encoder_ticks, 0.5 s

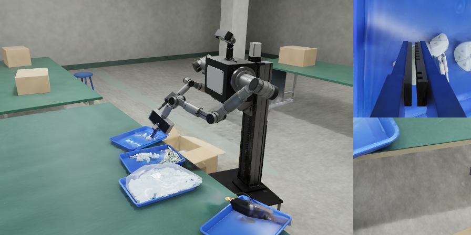R joints 65 -69 -68 -137 28 66 1, 313 -409 111, 77 -1 -64, 0 -100 2, 92. L joints -115 -129 146 -55 5 70 -101, 442 -161 42, 32 -40 -86, 50 -70 51, 3. Camera 942 1677 864, -32 -88 -34, -94 34 0
2787,1260,1271,488,2368,2793,2061,92,737,580,3708,1426,2104,2848,898,3

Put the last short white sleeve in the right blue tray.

2787,1260,1271,488,2368,2793,2061,92,722,590,3731,1468,2082,2805,877,16
